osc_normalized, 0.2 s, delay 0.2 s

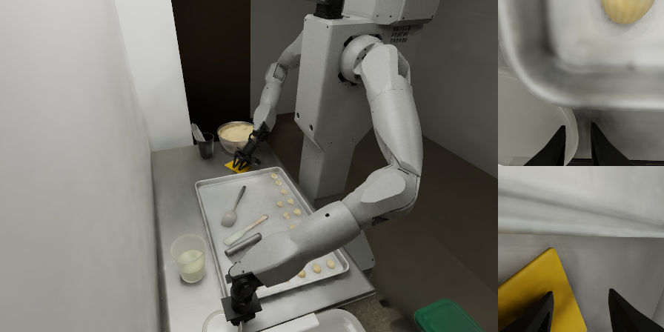R 374 -209 28, 64 16 -75, 73 18 66, 45. L 582 533 14, 4 0 -100, -100 0 -4, 21. Camera 693 948 883, -26 -78 -58, -95 31 0

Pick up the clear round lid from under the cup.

[0.000, 0.000, 0.000, 0.000, 0.000, 0.000, 0.00, 0.003, 0.000, -0.001, 0.000, -0.006, 0.000, 1.00]
